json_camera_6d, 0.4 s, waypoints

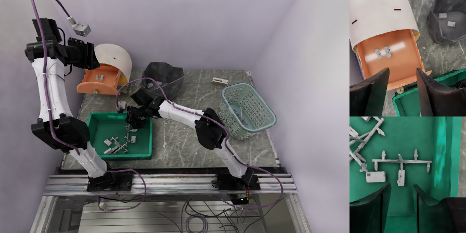R -215 41 866, -73 39 56, -5 -85 52, 38. L -356 -235 712, 25 -35 90, 95 29 -15, 45. Camera 852, 4 -51 -86
{"right": {"position": [-0.215, 0.041, 0.866], "rotation": [-0.681, -0.357, -0.639, -0.046, -0.851, 0.523], "gripper": 0.038}, "left": {"position": [-0.356, -0.235, 0.712], "rotation": [0.212, -0.891, -0.401, 0.945, 0.291, -0.147], "gripper": 0.045}}

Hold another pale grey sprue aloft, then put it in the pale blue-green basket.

{"right": {"position": [-0.224, 0.040, 0.862], "rotation": [-0.658, -0.364, -0.659, -0.048, -0.853, 0.519], "gripper": 0.038}, "left": {"position": [-0.355, -0.237, 0.711], "rotation": [0.218, -0.887, -0.407, 0.945, 0.297, -0.141], "gripper": 0.045}}
